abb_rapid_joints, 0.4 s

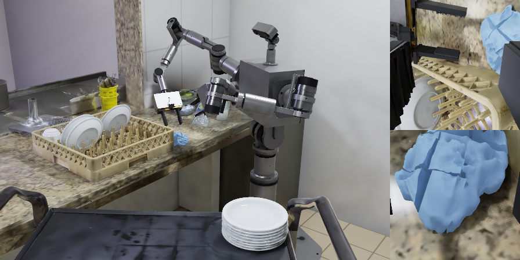R joints -14 6 -19 -107 151 40 -103, 299 -338 94, -7 64 -76, 99 11 0, 72. L joints -18 92 5 -106 -31 51 -4, 226 -191 203, 27 -78 -56, -18 53 -83, 49. Camera 928 1741 844, -32 -88 -34, -94 34 0
T_ROB_R: MoveAbsJ [-14.1,6.2,-18.8,-106.9,151.3,40.5,-102.6], vmax, fine, tool0;
T_ROB_R: g_MoveTo 71.6;
T_ROB_L: MoveAbsJ [-18.1,92.4,5.2,-106.1,-31.0,51.0,-4.0], vmax, fine, tool0;
T_ROB_L: g_MoveTo 49.5;

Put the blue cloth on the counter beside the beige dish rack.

T_ROB_R: MoveAbsJ [-17.4,9.7,-19.5,-106.9,153.0,35.4,-105.2], vmax, fine, tool0;
T_ROB_R: g_MoveTo 71.5;
T_ROB_L: g_MoveTo 49.8;
